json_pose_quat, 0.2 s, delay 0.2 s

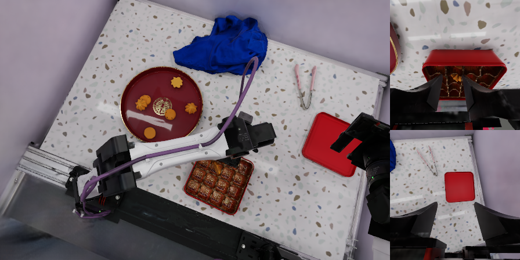R 362 -348 262, 75 -24 -61, -19 -97 15, 89. L 240 -54 71, 10 1 -99, -7 -100 -1, 48. Camera 153 0 757, 20 8 -98, 35 -94 0
{"right": {"position": [0.362, -0.348, 0.262], "rotation": [0.107, 0.897, -0.054, 0.426], "gripper": 0.089}, "left": {"position": [0.240, -0.054, 0.071], "rotation": [0.005, -0.998, 0.036, -0.051], "gripper": 0.048}}

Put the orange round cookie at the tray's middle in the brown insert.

{"left": {"position": [0.255, -0.020, 0.123], "rotation": [0.001, -0.998, 0.038, -0.053]}}
